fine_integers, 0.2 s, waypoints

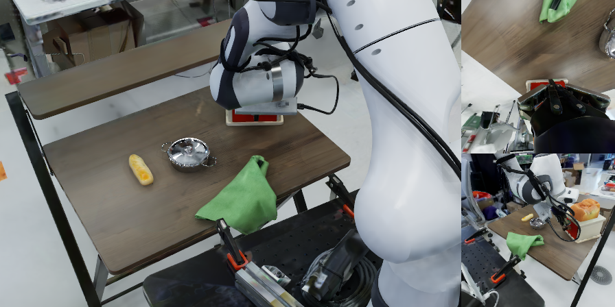R 668 -90 59, 28 -11 -95, 41 91 1, 0. Camera -317 436 954, 67 -31 -68, -42 -91 0
66818,-8963,5911,5895,27729,-748,0

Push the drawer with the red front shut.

67569,-9283,5400,5817,27735,-891,2
